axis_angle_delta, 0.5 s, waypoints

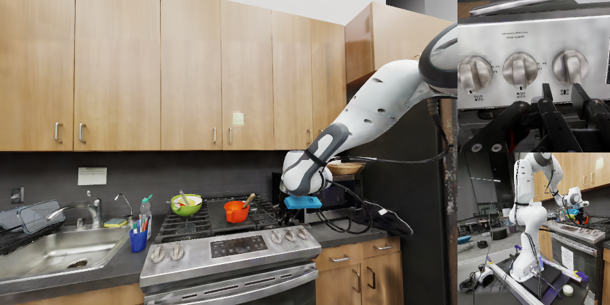R 564 -134 293, 27 -11 -96, 48 88 3, 28. Camera 173 474 605, 80 -60 3, -60 -80 -1

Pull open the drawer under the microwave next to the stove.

position: -9.8 -11.5 -1.5; rotation: 0.46 -0.14 -0.88 39.0; gripper: 2.8
